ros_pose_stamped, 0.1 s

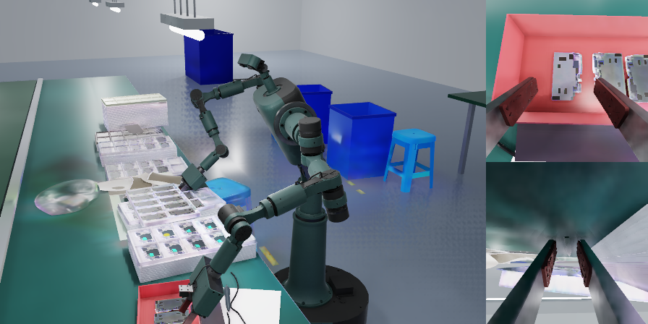R 641 -114 16, 74 17 -65, -22 98 0, 21. L 639 821 77, 54 1 -84, 3 -100 0, 60. Base. Head 11 62. Camera 642 1836 871, -14 -93 -34, -99 15 0
right_pose: {position: {x: 0.6414, y: -0.1136, z: 0.0164}, orientation: {x: -0.099, y: 0.904, z: 0.046, w: 0.413}}
right_gripper: {position: 0.0213}
left_pose: {position: {x: 0.6392, y: 0.8209, z: 0.0773}, orientation: {x: -0.959, y: -0.016, z: -0.283, w: 0.002}}
left_gripper: {position: 0.0603}
base: {forward: 0.0000, left: 0.0000, turn_left: 0.000}
head: {pan: 0.193, tilt: 1.081}

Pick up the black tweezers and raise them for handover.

right_pose: {position: {x: 0.6427, y: -0.1125, z: 0.0162}, orientation: {x: -0.100, y: 0.904, z: 0.047, w: 0.413}}
right_gripper: {position: 0.0203}
left_pose: {position: {x: 0.6390, y: 0.8209, z: 0.0772}, orientation: {x: -0.959, y: -0.016, z: -0.282, w: 0.002}}
left_gripper: {position: 0.0602}
